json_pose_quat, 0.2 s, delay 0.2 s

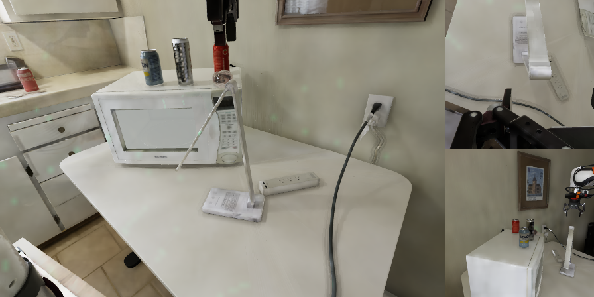R 485 -157 468, 0 -1 -100, 98 22 0, 88. Camera 12 -407 519, 75 43 -50, 47 -88 -5
{"arm": {"position": [0.485, -0.157, 0.468], "rotation": [0.003, 0.625, 0.780, -0.002], "gripper": 0.088}}

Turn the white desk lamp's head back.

{"done": true}
